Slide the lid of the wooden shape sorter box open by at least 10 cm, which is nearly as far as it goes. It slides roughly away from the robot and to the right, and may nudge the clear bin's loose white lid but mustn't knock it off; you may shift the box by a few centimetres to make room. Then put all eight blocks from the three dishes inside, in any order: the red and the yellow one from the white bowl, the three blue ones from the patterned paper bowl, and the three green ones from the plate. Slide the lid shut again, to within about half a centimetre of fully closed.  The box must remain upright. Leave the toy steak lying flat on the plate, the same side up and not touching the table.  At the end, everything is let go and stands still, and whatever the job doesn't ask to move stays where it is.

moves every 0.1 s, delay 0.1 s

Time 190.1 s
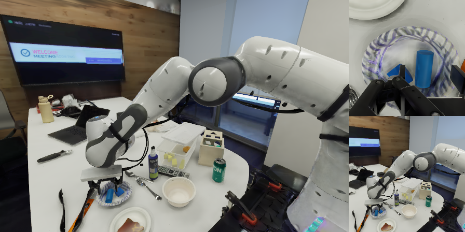C519 R429638385501600499403501474066e524510354

R498503504
R499501502
hold
hold
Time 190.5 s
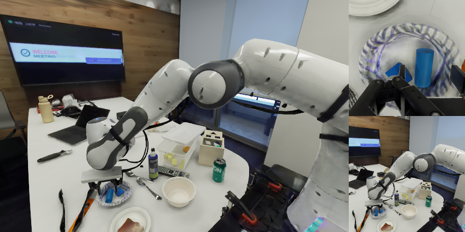C519 R428639386500600500403500475066e524511354

hold
hold
hold
R500499499
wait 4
R500503501500502500469
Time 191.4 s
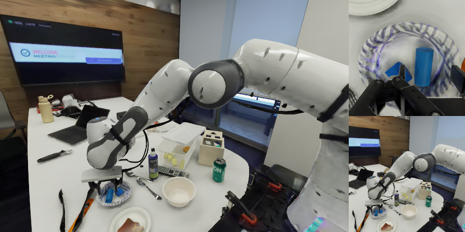C519 R428639386500600500403500476064e524511355

R498507503500503500469
R498511503500503500472
R498515503500502500483
R499516502500501499493
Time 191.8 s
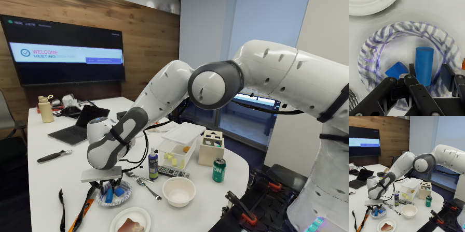C519 R428641386500600500403500477034e524512355

R498513501
R498512501
R499511500
R500512500
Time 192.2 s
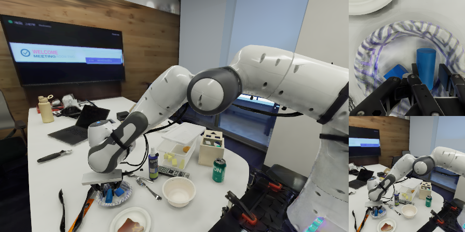C519 R428644386500600500403500478035e524515355

R501511499
R500509500
R499506500
R499504500
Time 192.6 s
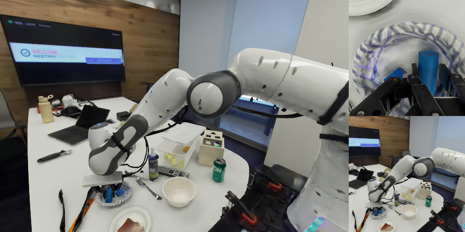C519 R428646386500600500402500478035e524517355

R499503500
R499503500
R500502499
R500502499
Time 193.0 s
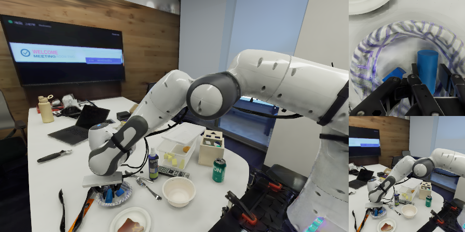C519 R428647387500600500402500478035e524518355

hold
hold
hold
hold
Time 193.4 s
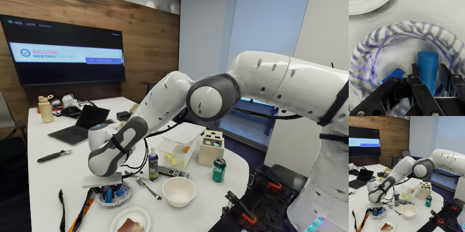C519 R428647386500600500402500478035e524519355

hold
hold
hold
hold
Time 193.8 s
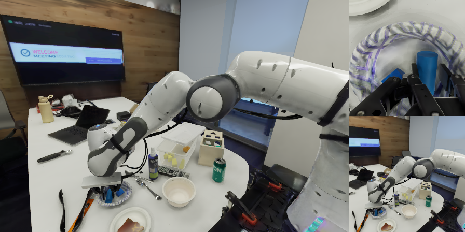C519 R428647386501600500403501478035e524519354

hold
hold
hold
R501500499499500501465
R501500500499500500465
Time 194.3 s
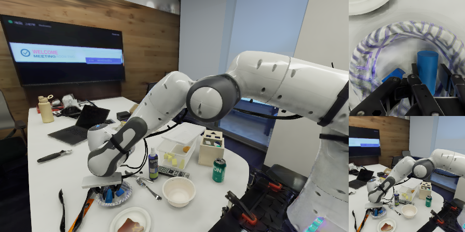C519 R428647386501600500402501478032e524519354

R501500500500500500468
R501500500500500500473
R501500500500499500473
R501500500500499500473
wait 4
R501488500
R501476500
R503453501500497500490
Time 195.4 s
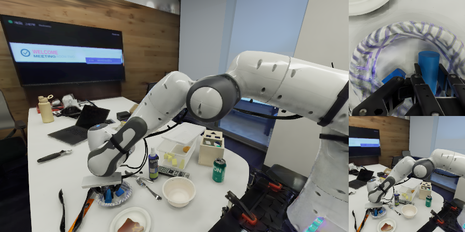C519 R427646386500600500402500478027e524517354

R506434502500494500490
R515420505499490500490
R525415508499488499490
R541419513499487498490
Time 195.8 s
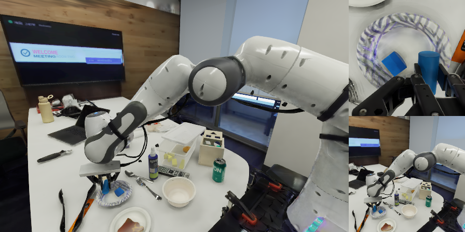C519 R426628389498600501404499471027e526504355

R552424516498486497490
R562434519498485497490
R568441521498484498490
R565453520499485498490
